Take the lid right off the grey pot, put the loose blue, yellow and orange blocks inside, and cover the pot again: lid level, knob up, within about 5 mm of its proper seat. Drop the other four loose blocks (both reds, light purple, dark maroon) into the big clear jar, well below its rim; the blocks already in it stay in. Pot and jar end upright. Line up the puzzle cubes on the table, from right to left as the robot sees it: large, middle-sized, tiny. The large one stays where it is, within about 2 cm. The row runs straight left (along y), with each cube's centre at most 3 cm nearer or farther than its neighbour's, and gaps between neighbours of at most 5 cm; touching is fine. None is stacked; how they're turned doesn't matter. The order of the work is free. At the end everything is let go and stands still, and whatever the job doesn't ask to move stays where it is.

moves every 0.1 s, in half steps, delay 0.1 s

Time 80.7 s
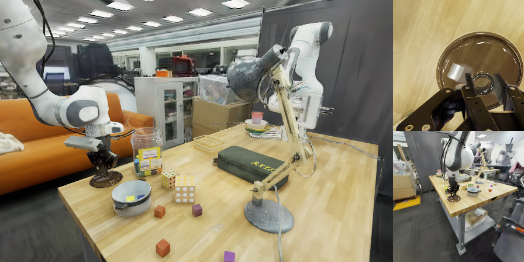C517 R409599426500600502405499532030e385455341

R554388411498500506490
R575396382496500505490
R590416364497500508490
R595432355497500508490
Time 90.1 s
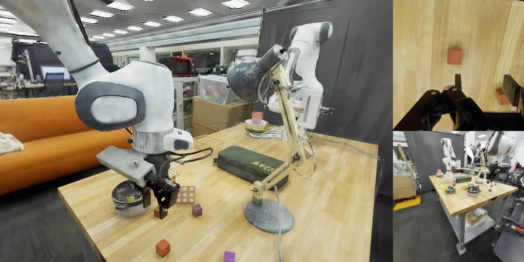C517 R476584351496600502420496560055e407436309

R528544468496508492500
R519530483498504493500
R513518494498502493500
R513510498500500494500
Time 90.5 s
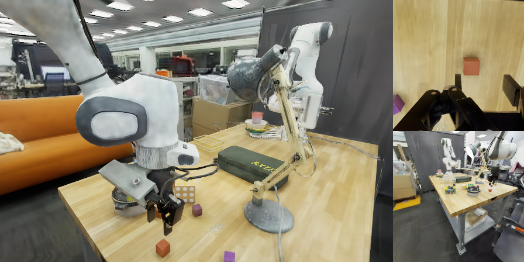C517 R479589346497600501423497564055e410438310

R511508500500500494500
R511508500
R507508498
R503508497
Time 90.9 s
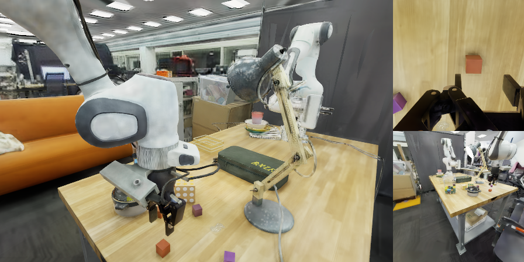C517 R480589346499600501423498564055e410439311

R501506498
hold
hold
hold
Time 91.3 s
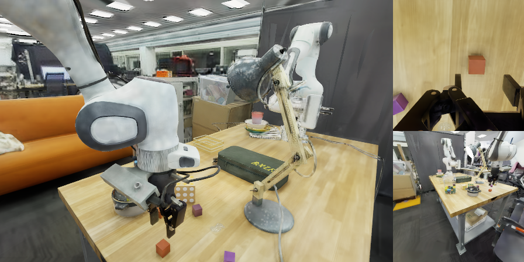C517 R480591346500600501423499564055e411439312

hold
hold
hold
R499498496
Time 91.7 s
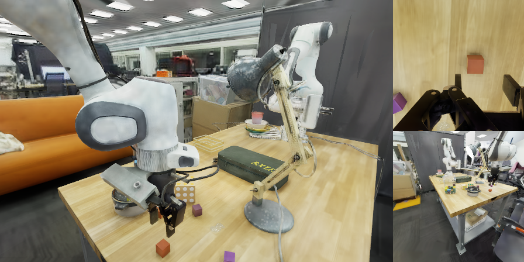C517 R480591346500600501423499564055e411439312

R499498496
R499498497
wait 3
R500522500
R500548500
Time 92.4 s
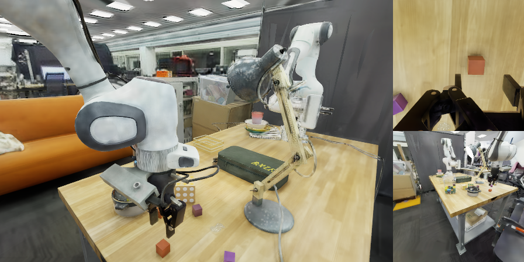C517 R480591346500600501423499564055e411440313

R499572502
R501590503
R503590503
R509580505
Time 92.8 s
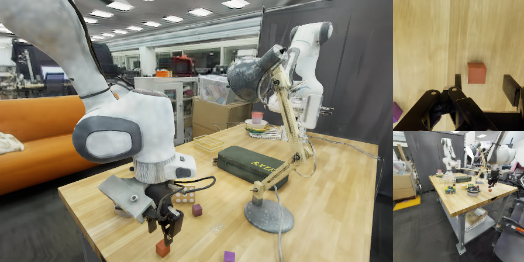C517 R479598345501600501423500564055e413443315

R513554511
R514534513
R514518515
R512512515
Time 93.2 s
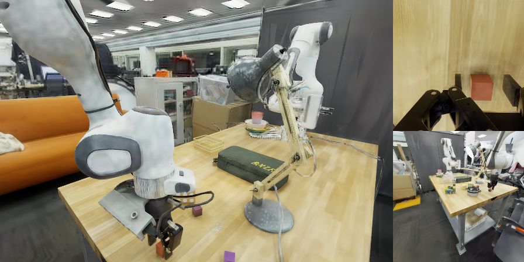C517 R479605344501600499423501564055e417447319

R510510514501500503460
R508510513501500503460
R507510511501500503460
R502510505501500503460
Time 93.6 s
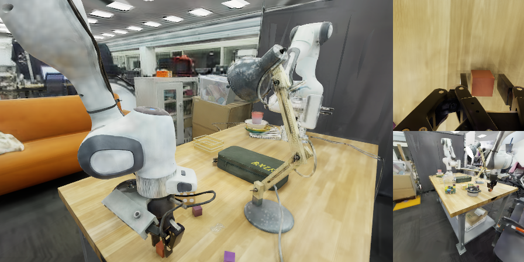C517 R480605346501600500423500564033e418448319

R501506503499500502467
R498504499499500502474
R496504499499500502475
R496504499499500502475
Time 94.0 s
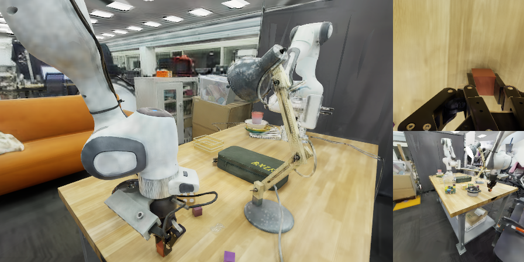C517 R481606346500600501423500564026e419448319

R496504499
R496504499
R496504499
R496504499
R496504499
R496504499
R496504499
R496504499
R496504499
R496504499
R496504499
R496504499
R496504499
R496504499
R496504499
R496504499
R496504499
R496486499
R496470499
R493440508
R490412518
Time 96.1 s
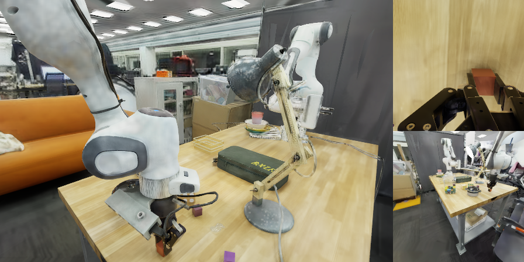C517 R480606346499600501423499563026e419448318

R484382547
R474360574
R463356599
R455362611501504496490
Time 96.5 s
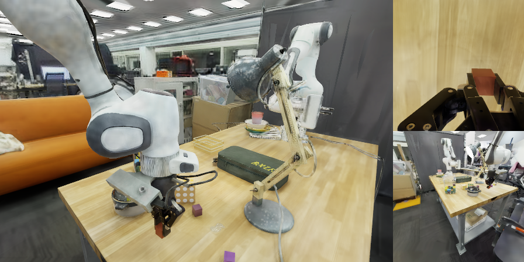C517 R479595354498600500422499562026e413443317

R453374617501506496490
R454384620501506496490
R456392620501506498490
R460398622501506498490
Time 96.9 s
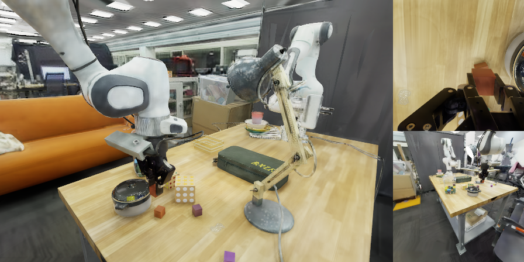C517 R471579373498600500421499562026e404438315

R461404624499506496490
R462408629499506496490
R458414634499506496490
R460420639499506496490
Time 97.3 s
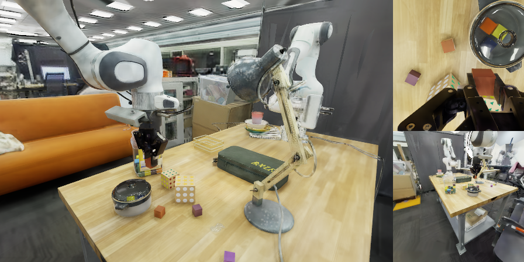C517 R464567392498600500421498562026e399437317

R463428642499506496490
R464434646499506496490
R465442649499504496490
R466446651499504496490
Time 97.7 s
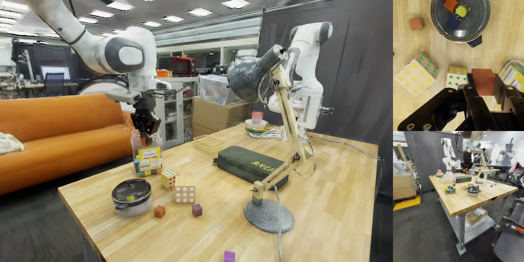C517 R456557413498600501422498562026e397440322

R466454653498506495490
R468460654498506495490
R471474644499506496490
R474484635500506494490
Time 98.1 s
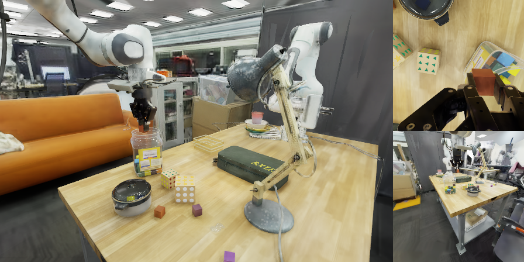C517 R448553434497600500421498562026e397448332

R480508612500506494490
R485526592499506496490
R493544563501504496490
R498554542501504496490
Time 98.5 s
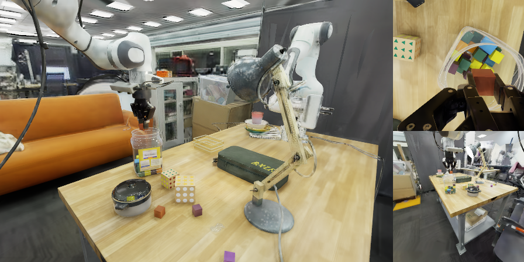C517 R444558449498600499421499562026e398460342

R502548526503506497490
R500534523506506496490
R501508522508506496490
R499488521508506496490
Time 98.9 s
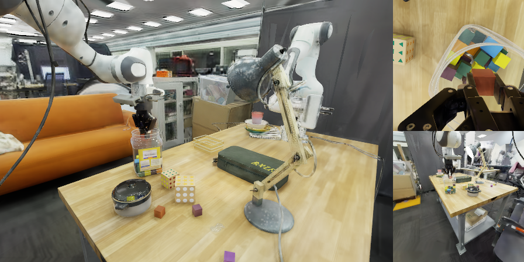C517 R445569450499600497421501562026e399467346

R497474520507506498514
R497468520507506498513
R496470518507506498513
R497472516507506498505
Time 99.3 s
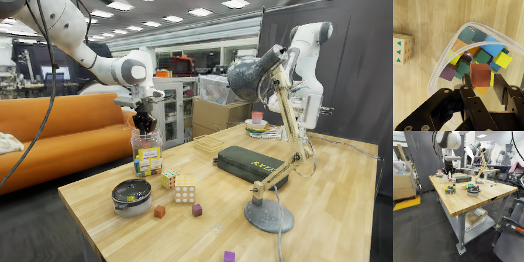C517 R445569450499600497422501562036e399467347

R495476513505504498500
R495482507
R494488500
R495492496
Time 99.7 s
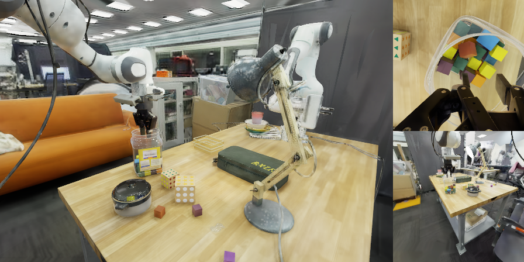C517 R445567453500600500423500564038e399467346

R498496495
R501500492
R501502490
R503502491
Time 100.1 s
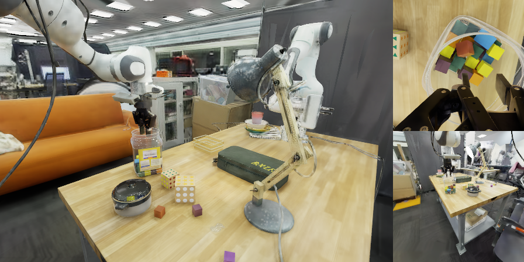C517 R444566453500600500423500564038e398467346

R503502492
R501500496
hold
hold
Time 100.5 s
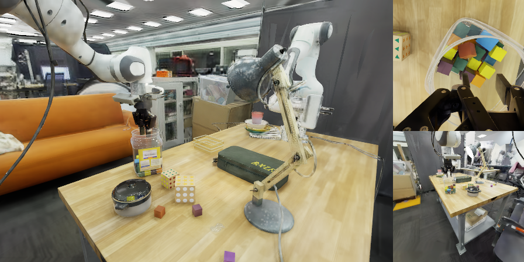C517 R445566452500600500423500564038e398466346

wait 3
R502482501
R500462500
R503438497500496500500
R505418491499492502500
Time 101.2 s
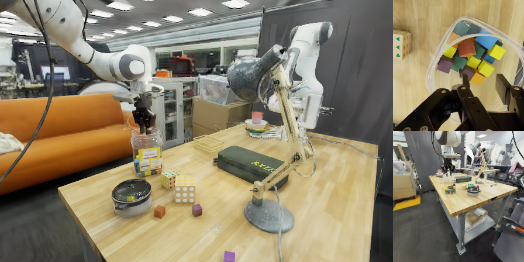C517 R445564453500600501423500564038e398465345

R521428465497484501517
R538442445496476501517
R562470414496468501514
R576492391495462502505
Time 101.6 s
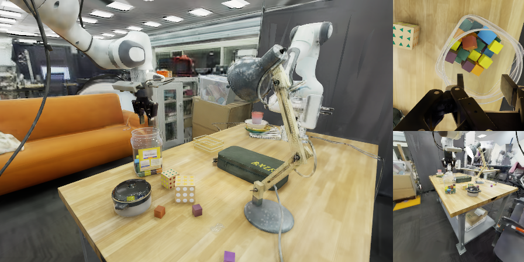C517 R448553450501600502419499559053e398459341

R588508374496456501500
R594518370497452501500
R590526368498448499500
R588530370500448500500
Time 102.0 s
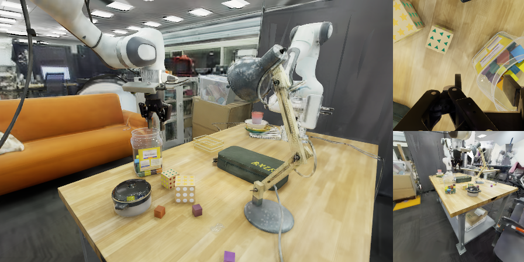C517 R465555430500600500408500539055e403452333

R584536375500446500500
R583540378502446501500
R583544385502446501500
R583550389503446499500
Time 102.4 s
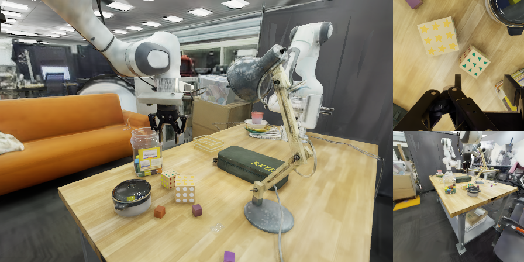C517 R477561412499600499402499518055e408448327

R582556393503446499500
R582562397503446499500
R577570408503448499500
R575576418503450499500
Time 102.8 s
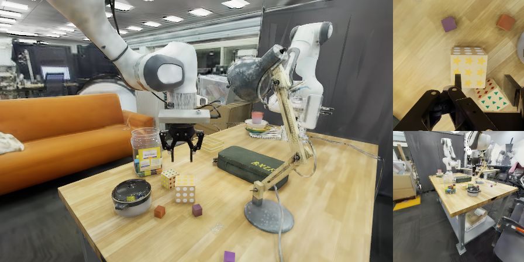C517 R490570394499600499400499493055e414448323

R563584440501454498500
R556588456501458498500
R543586481501464498500
R533580497502468501500
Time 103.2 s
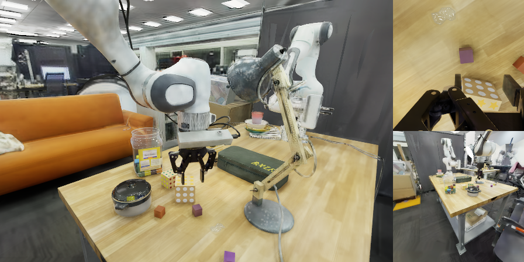C517 R498582381500600499404499473055e420450320

R524556510502478501500
R521532518503486499500
R522512522503492499500
R522504522503494499500
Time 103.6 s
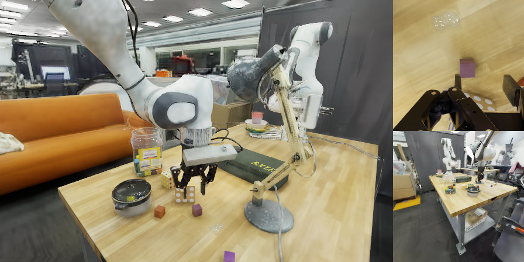C517 R499590378499600499407499464055e424454321

R522502521503494499500
R523504519503494499500
R520504515
R515506512
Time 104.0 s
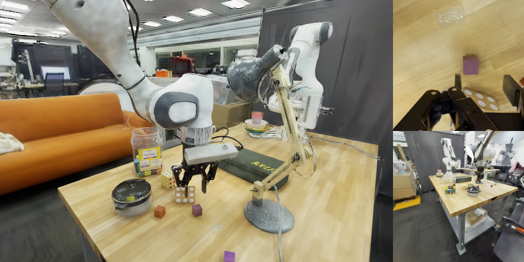C517 R500589380500600500407500463055e425455321

R508506507
R503504503
hold
R496498499
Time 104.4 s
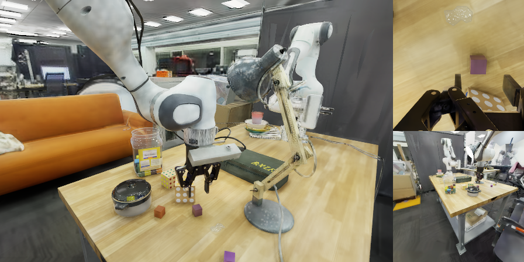C517 R502591381500600500408500462055e426456322

R496496499
R495496496
R495496496
R495496496
R497496497
R497496497
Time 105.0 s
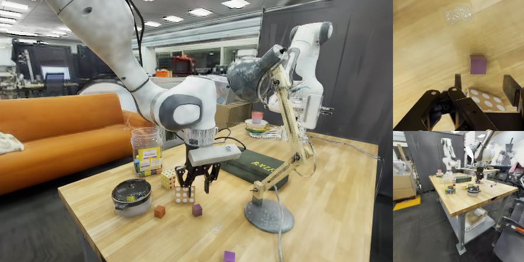C517 R502591381500600500408500462055e427457322

R498496499
R498496499
R496522499500498500500
R494546498500496500500
R494572498
R498590499
R504590501
R509580505
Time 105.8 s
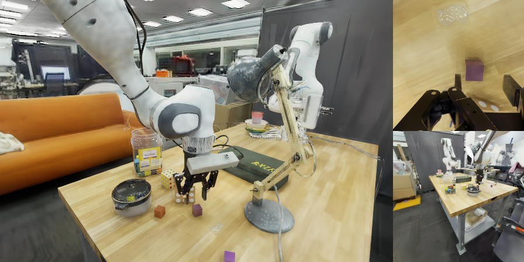C517 R500598380498600499408498460055e428460323

R512554508
R515532512
R515518512
R515510512
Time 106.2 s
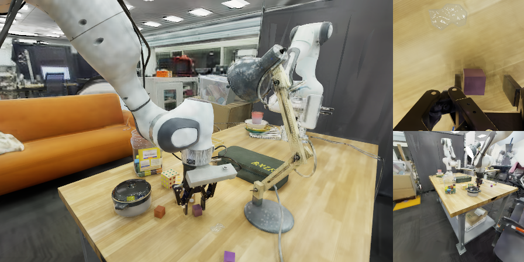C517 R500605380498600498408498460055e430464325

R513510511503498497460
R511512510503498497460
R508514507503498497460
R505512504503500499460
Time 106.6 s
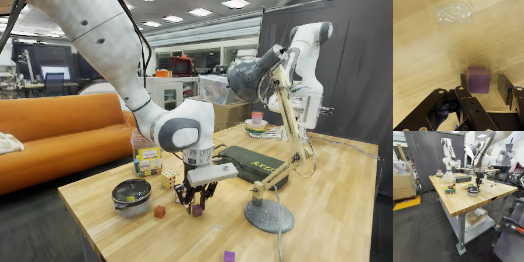C517 R501605381499600499409499460033e430464325

R504508501502500501467
R502504501500500500475
R500504500500500500475
R498504499500500500475
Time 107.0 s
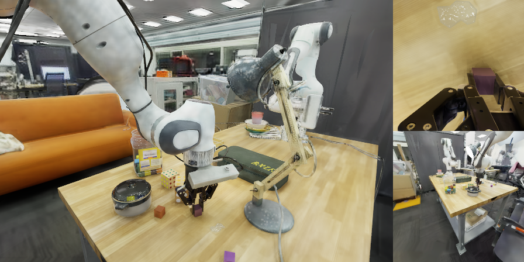C517 R502606381500600500409500459026e431465325

R498504499
R498504499
R498504499
R498504499
R498504499
R498504499
R498504499
R498504499
R498504499
R498504499
R498504499
R498504499
R498504499
R498504499
R498504499
R498504499
R498504499
R498486499
R498468499
R495436502500506500490
R494402504500510500490
R479360518500518500490
R461332527497524501490
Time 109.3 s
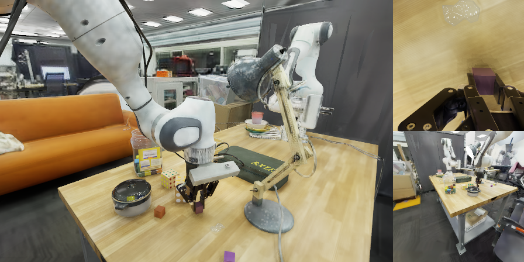C517 R503602382501600501408501461026e430463324

R437322542497528503490
R419324550495530502490
R406342558495532502490
R398358562493532502490
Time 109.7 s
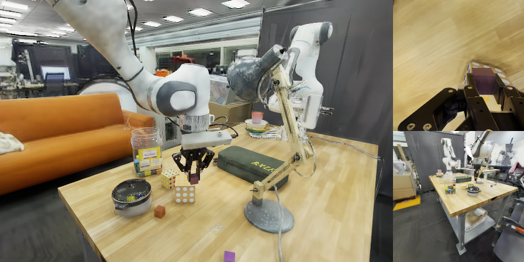C517 R497580393500600503404501471026e422454323

R394378567493534502490
R397390572494534500490
R398400579494534500490
R401408584492532499490
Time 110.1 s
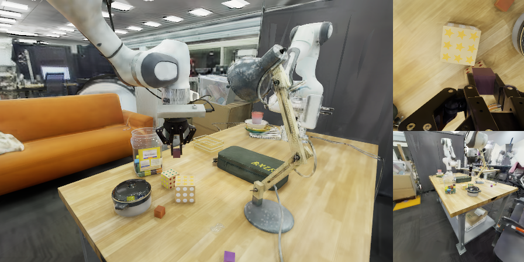C517 R481565408499600503401500485026e413448323

R401416588492532499490
R402424593492532499490
R403436597494532498490
R405448602494534498490
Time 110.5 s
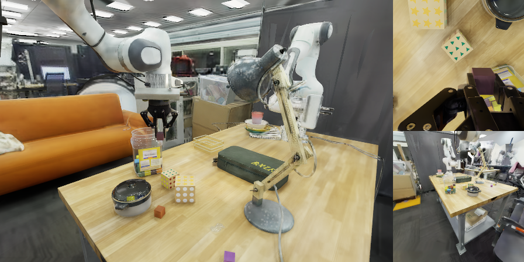C517 R465556424499600503400499498026e406447327

R412468601492532497490
R418480596492530499490
R433498583492526497490
R446510570492524497490
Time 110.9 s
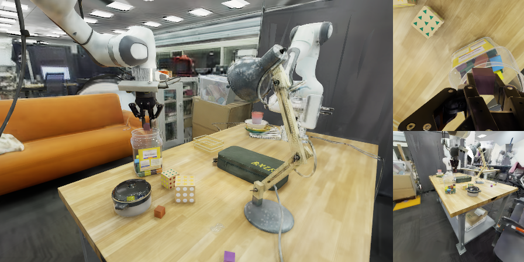C517 R450553440499600503401498511026e402451333

R470532544492520497490
R485548524494516498490
R499548508494512498490
R503540503497508497490
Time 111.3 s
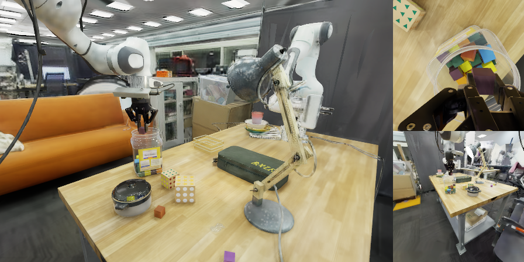C517 R444561447498600501402498518026e401458340

R504514501499506497490
R502492501499506497490
R502476501499506497514
R502470501499506497513
